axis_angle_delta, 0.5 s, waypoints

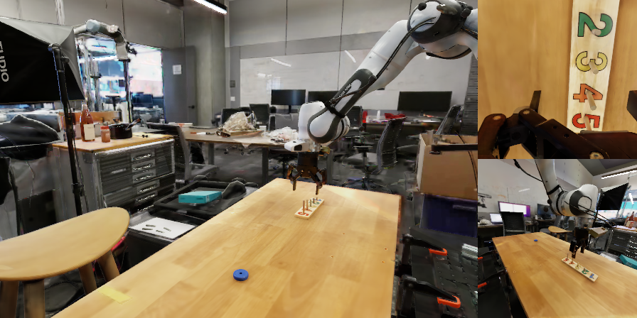R 571 -242 73, 3 -1 -100, -100 -1 -3, 88. Camera 238 803 435, 51 -84 -21, -85 -52 0

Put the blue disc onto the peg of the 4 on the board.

position: -1.2 22.1 2.1; rotation: 0.11 0.91 -0.41 1.9; gripper: 8.8
